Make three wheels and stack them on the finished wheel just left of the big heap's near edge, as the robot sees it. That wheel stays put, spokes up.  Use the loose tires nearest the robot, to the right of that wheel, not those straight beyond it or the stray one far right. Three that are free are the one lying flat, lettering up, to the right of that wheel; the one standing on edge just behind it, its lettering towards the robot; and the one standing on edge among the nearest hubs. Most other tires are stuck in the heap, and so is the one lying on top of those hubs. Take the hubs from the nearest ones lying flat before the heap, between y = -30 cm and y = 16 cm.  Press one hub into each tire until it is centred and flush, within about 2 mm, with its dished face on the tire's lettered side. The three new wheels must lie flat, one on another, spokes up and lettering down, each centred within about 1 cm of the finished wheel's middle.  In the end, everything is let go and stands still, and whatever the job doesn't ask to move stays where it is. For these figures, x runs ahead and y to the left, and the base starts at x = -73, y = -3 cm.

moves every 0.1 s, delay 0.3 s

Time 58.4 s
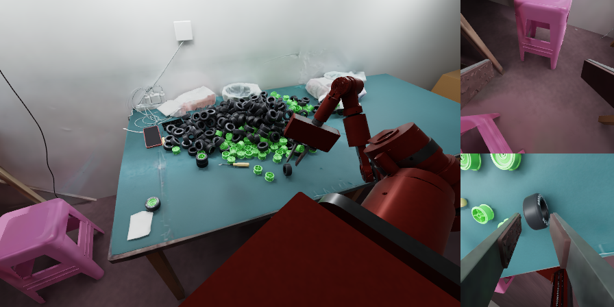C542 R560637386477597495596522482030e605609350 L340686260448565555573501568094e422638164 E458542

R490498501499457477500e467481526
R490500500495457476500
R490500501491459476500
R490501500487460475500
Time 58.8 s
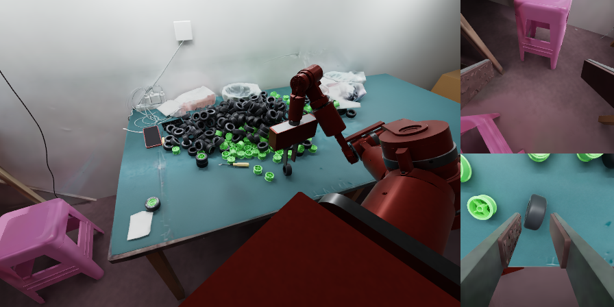C542 R558637386510600500592491539030e595602361 L340686260448565555573501568094e422638164 E458542

R490502500484463474500
R490503500482466474500
R492503500483474476500
R494504499486481479500
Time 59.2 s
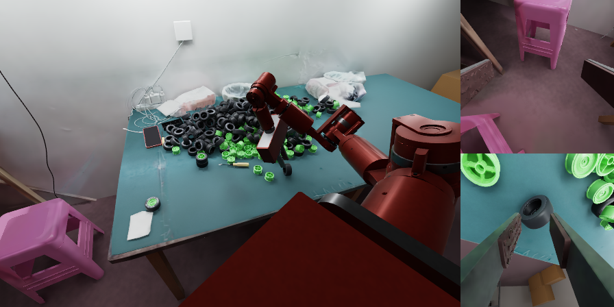C542 R553638385549587503534478591030e576596369 L340686260448565555573501568094e423638164 E458542

R498505499491489486500
R501505500496495491500
R503504501498498496500e495511493
R503503500e500513493
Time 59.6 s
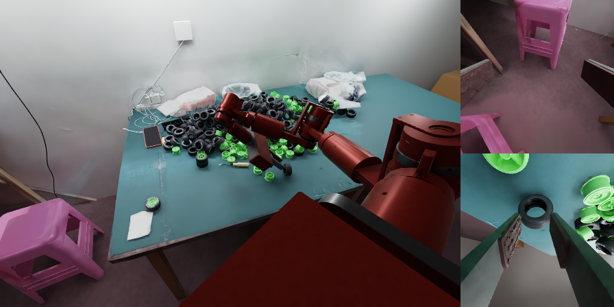C542 R550640385573568507494497600030e560595370 L340686260448565555573501568094e423638164 E458542

hold
hold
hold
hold
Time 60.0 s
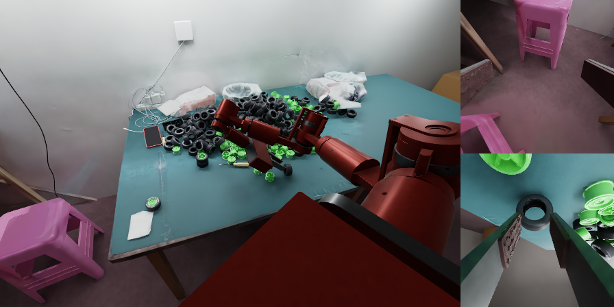C542 R552641385577564507491500600030e558598367 L340686260448565555573501568094e422638164 E458542

R500500500500500500538
R501501501500500500539
R503503500500500500522
R504504500e502509494
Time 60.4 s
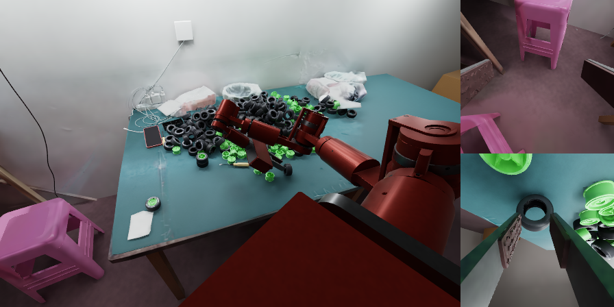C542 R552641385577564507491500600038e558598367 L340686260448565555573501568094e422638164 E458542

R506507500e504512493
R508510500
R510511500
R510511501
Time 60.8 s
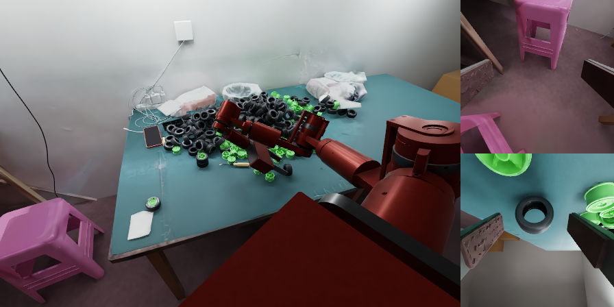C542 R553643385577564507490500600068e559600366 L340686260448565555573501568094e422638164 E458542

R508509500
R505506500
R502502500
hold
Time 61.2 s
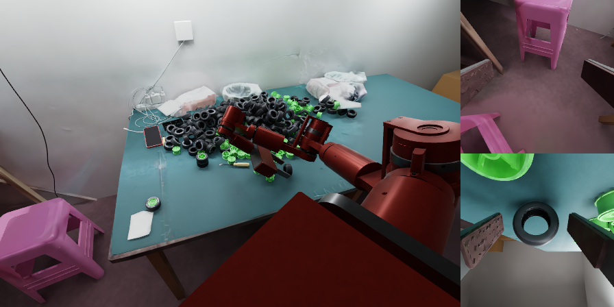C542 R557647385577564507490501600068e562603365 L340686260448565555573501568094e422638164 E458542

hold
hold
R500500500500500500460
R500500500500500500460
R500500500500500500460
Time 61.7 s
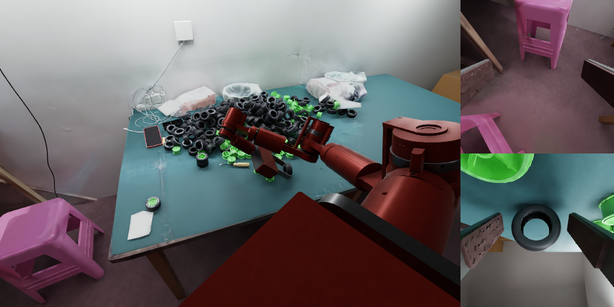C542 R557648385577564507490500600068e563604364 L340686260448565555573501568094e422638164 E458542

R500500500500500500460
R500500500500500500460
R500500500500500500460
R500497500
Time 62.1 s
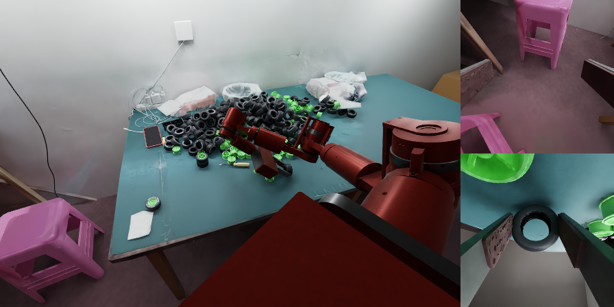C542 R557648385577564507490500600045e563604364 L340686260448565555573501568094e422638164 E458542

R500493500
R499489500500500503490
R498485500500501506490
R495485499499502512490
R493486497498502518490
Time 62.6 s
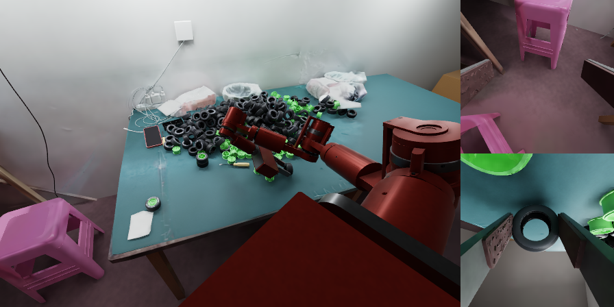C542 R558647385576564507490500600045e563603365 L340686260448565555573501568094e422638164 E458542

R492488497498502522490
R490490497498503526490
R490490496499503527490
R490491496499503527490
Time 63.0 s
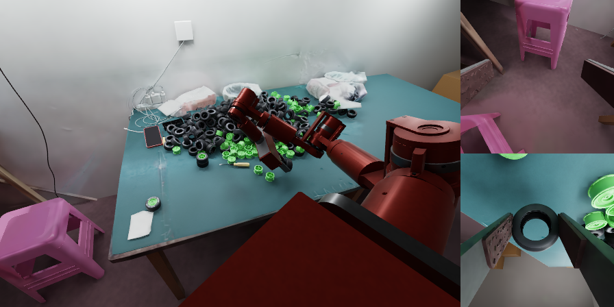C542 R555641384561579504492500600045e569601367 L340686260448565555573501568094e422638164 E458542

R490492496499503527490
R490492496499503527490
R490496496499503527490
R490499495499502526490
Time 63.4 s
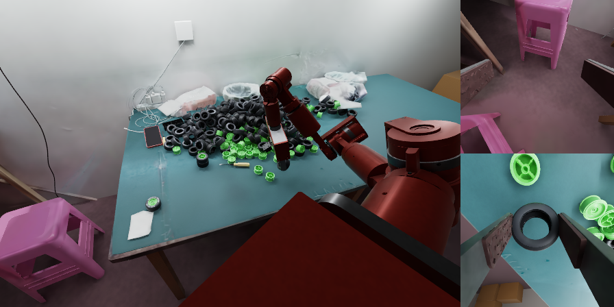C542 R550637383524597501497500600045e581602364 L340686260448565555573501568094e422638164 E458542

R490501495500502527490
R490503496500503527490e549513461
R491505495500503526490e545513456
R491505496500503525490
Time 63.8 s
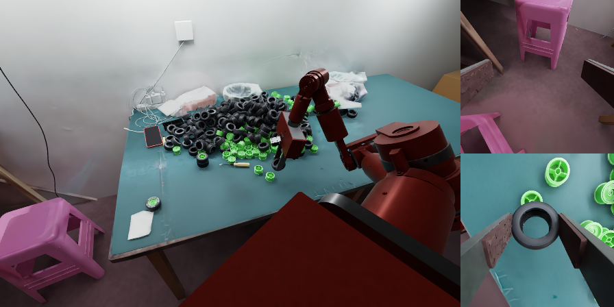C542 R545635381482598500501500600045e597607355 L340686260448565555573501568094e422638164 E458542

R494507496500502520490
R495509496500502516490
R497511497499502509490
R499512498499501503490
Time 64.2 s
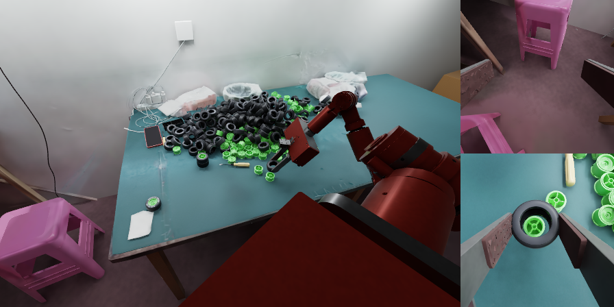C542 R541637380447585503505500600045e613613338 L340686260448565555573501568094e422638164 E458542

R499508500
R500505500
R500502500
hold
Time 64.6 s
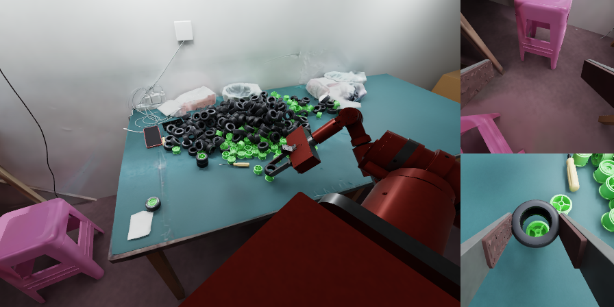C542 R539641379437577503506501600045e614618328 L340686260448565555573501568094e422638164 E458542

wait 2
R500501500
R500502501
R500504502
R500506502
R500506501
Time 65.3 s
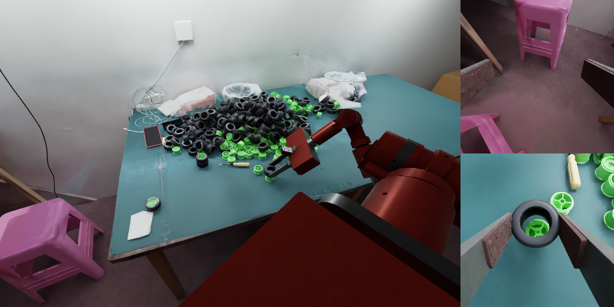C542 R539642379437577504506501600045e614619327 L340686260448565555573501568094e422638164 E458542

R500506500
R500505500
R500504500
R500505500
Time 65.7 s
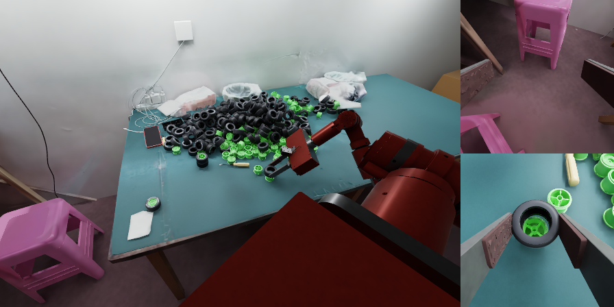C542 R539644380436577504507500600045e614619326 L340686260448565555573501568094e422638164 E458542

R500505499
R500503499
R500503500
R500504500501499501490
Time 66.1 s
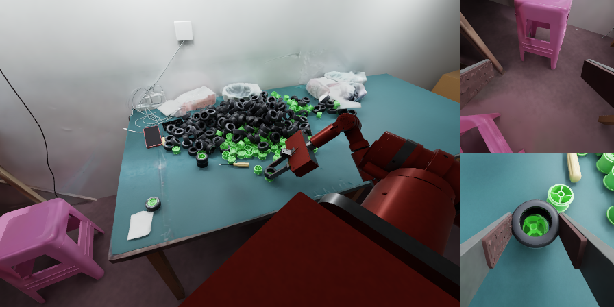C542 R539646380436577504507500600045e614620325 L340686260448565555573501568094e422638164 E458542

R500504500
R500504500
R501504500
R500504500
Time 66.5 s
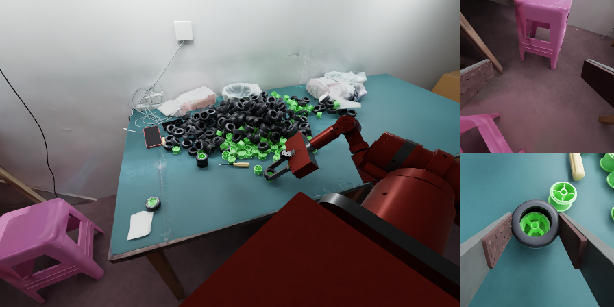C542 R539647380436576504506500600045e614620324 L340686260448565555573501568094e422638164 E458542

R500504500
R500504500
R500504500
R500503500
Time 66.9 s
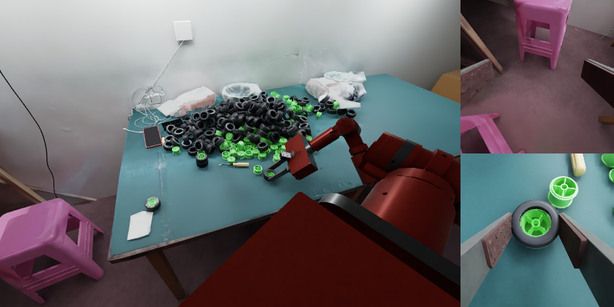C542 R539649380436576504506499600045e614621323 L340686260448565555573501568094e422638164 E458542

hold
hold
hold
hold
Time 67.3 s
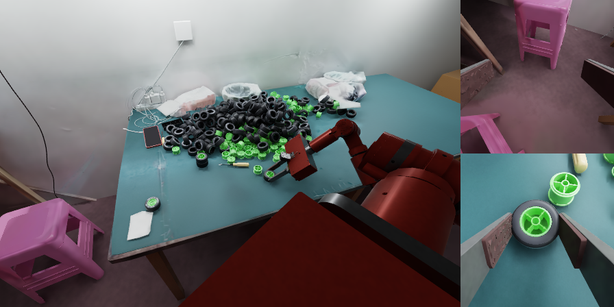C542 R539650380436576504506499600045e613621323 L340686260448565555573501568094e422638164 E458542

R500497500
R500493500
R498486501
R495480501500501500490
R483477505500503500490
R473477508500504500490
R460481512500505500490
R450484515500507500490
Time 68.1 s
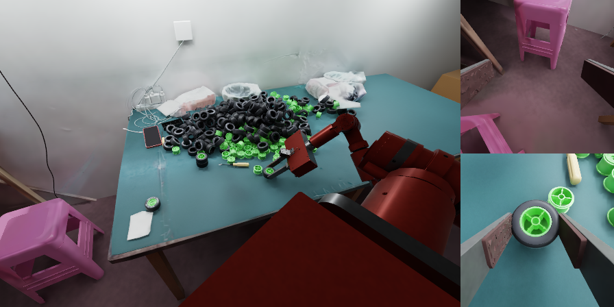C542 R537644380436577505508500600045e612620327 L340686260448565555573501568094e422638164 E458542

R446485516501507500490
R445485516501507500490
R447486514500507501490
R448487514500507501490
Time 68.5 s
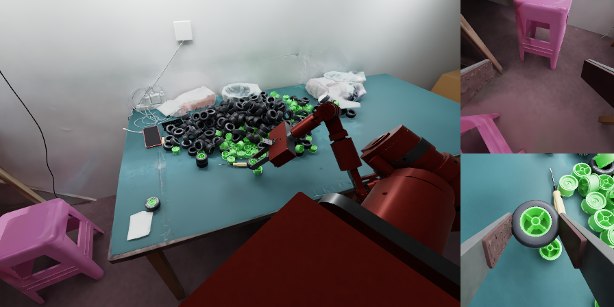C542 R519636386437577510517501599045e599621338 L340686260448565555573501568094e422638164 E458542

R455492512501505500490
R463498509501503500490
R474502506
R483506504
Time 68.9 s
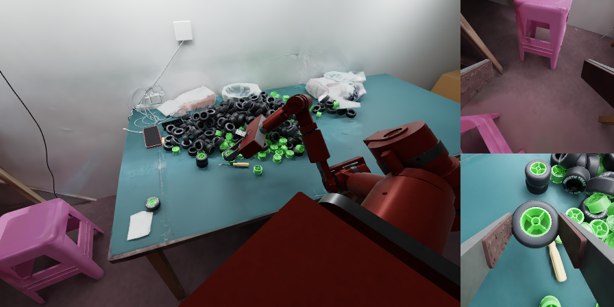C542 R497632393438577517528501596045e580620347 L340686260448565555573501568094e422638164 E458542

R490505503
R495503502
R497501500
hold
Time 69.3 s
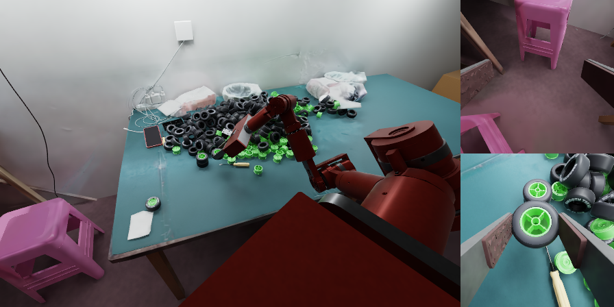C542 R488633395439577519530501595045e571620348 L340686260448565555573501568094e422638164 E458542

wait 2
R496501501
R492501503
R484501505
R477502507500501500490
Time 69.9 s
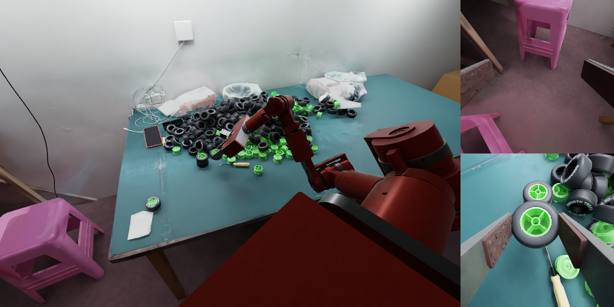C542 R486634395439577519530501595045e570620348 L340686260448565555573501568094e422638164 E458542

R474502508
R474503508
R481505506
R488506503
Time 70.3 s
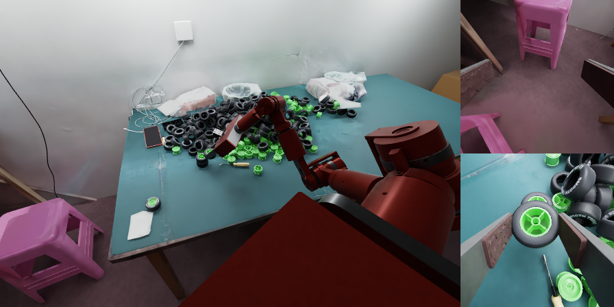C542 R479635398439577519531501595045e565619349 L340686260448565555573501568094e422638164 E458542

R494507501
R498507500
R500506500
R500504500
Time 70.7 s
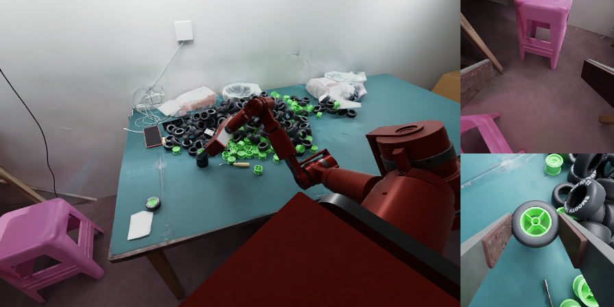C542 R472637400439577519531501595045e559618350 L340686260448565555573501568094e422638164 E458542

hold
hold
hold
hold
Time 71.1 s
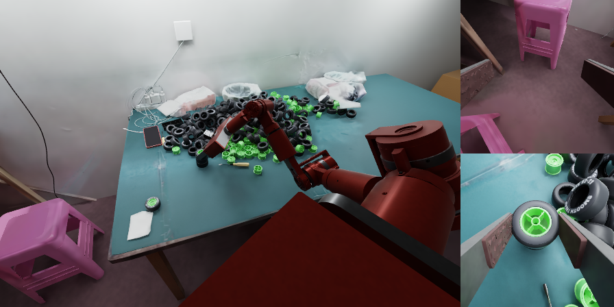C542 R471638401438576519531501595045e559618349 L340686260448565555573501568094e422638164 E458542

R501501500500500499515
R501501500500500499515
R500501500500500500510
R500499500
hold
